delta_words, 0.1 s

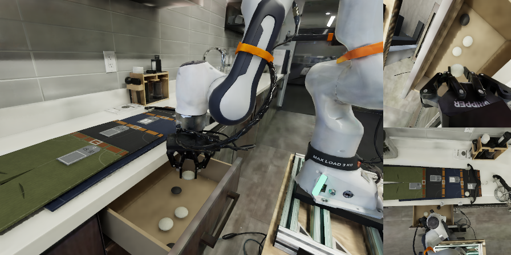R 3 367 501, -1 100 1, -100 -1 0, 43. Camera 523, 1 37 93, 100 -3 0

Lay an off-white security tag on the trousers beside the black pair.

R right 16 up 82 tipnear 1 cw 1 close 13
